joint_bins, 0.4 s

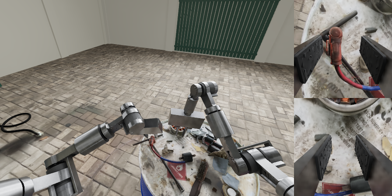R joints 159 -92 -106 -55 18 114 25, 610 -196 72, 13 6 -99, -13 -99 -8, 30. L joints -132 -106 150 -82 -17 88 -60, 584 -33 85, 36 -31 -88, -18 -95 26, 47. Torso joints 286. Base. Camera 55 -2 688, 83 -1 -55, -1 -100 0

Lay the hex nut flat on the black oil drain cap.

133 139 97 127 161 151 171 76 128 128 128 128 128 128 128 126 128 128 128 128
